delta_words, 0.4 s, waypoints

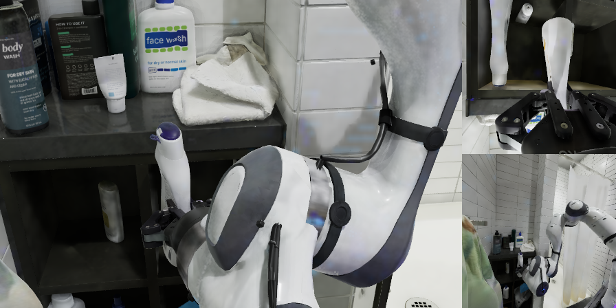R -71 389 572, -32 26 91, -94 4 -34, 22. Camera 599, 0 47 88, 100 0 0

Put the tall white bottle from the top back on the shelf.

R left 2 down 71 away 25 tipaway 2 cw 1 tipleft 2 close 21
